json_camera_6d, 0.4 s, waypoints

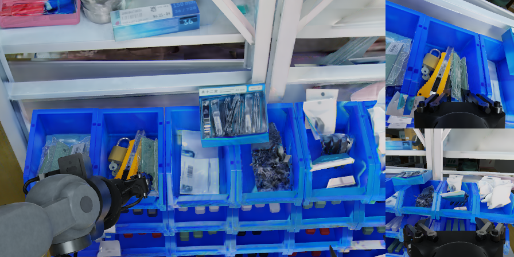R 264 184 955, -16 -61 77, 98 -16 7, 89. L -86 93 1079, 30 -9 95, 91 -26 -31, 21. Camera 968, 0 -58 -81
{"right": {"position": [0.264, 0.184, 0.955], "rotation": [-0.080, -0.773, -0.629, 0.984, -0.161, 0.073], "gripper": 0.089}, "left": {"position": [-0.086, 0.093, 1.079], "rotation": [-0.276, -0.961, -0.002, 0.913, -0.261, -0.312], "gripper": 0.021}}

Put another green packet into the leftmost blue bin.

{"right": {"position": [0.264, 0.184, 0.955], "rotation": [-0.080, -0.773, -0.629, 0.984, -0.161, 0.073], "gripper": 0.089}, "left": {"position": [-0.088, 0.091, 1.080], "rotation": [-0.276, -0.961, -0.004, 0.913, -0.261, -0.313], "gripper": 0.000}}
